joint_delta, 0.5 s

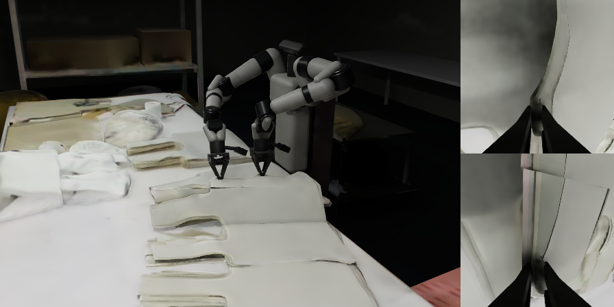R joints -65 -7 -70 -71 -27 -15 -63, 410 250 145, 4 33 -94, 13 93 33, 11. L joints -76 88 -85 -126 -53 -55 -50, 248 269 146, 1 12 -99, 11 99 12, 8. Camera 937 1751 820, -33 -88 -34, -94 35 0

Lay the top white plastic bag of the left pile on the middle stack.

R469511520514519442447489 L479481507488592526436492
